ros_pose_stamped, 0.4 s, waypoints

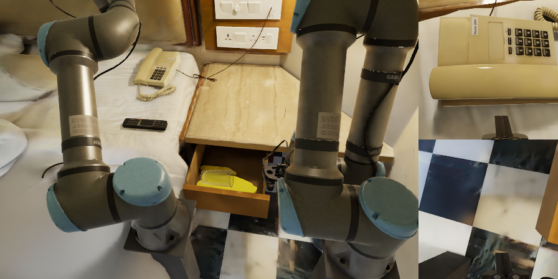R 177 -81 100, -26 16 -95, 95 24 -22, 0. L 757 580 379, -6 -37 -93, -99 14 0, 0. Camera -328 2 1023, 65 17 -74, 17 -98 -8
right_pose: {position: {x: 0.1770, y: -0.0807, z: 0.0997}, orientation: {x: -0.618, y: -0.771, z: 0.019, w: 0.153}}
right_gripper: {position: 0.0000}
left_pose: {position: {x: 0.7574, y: 0.5803, z: 0.3795}, orientation: {x: 0.644, y: -0.741, z: 0.125, w: 0.146}}
left_gripper: {position: 0.0000}

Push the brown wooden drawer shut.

right_pose: {position: {x: 0.1701, y: -0.0624, z: 0.1081}, orientation: {x: -0.673, y: -0.731, z: 0.045, w: 0.096}}
left_pose: {position: {x: 0.7574, y: 0.5801, z: 0.3796}, orientation: {x: 0.644, y: -0.741, z: 0.125, w: 0.146}}
left_gripper: {position: 0.0002}
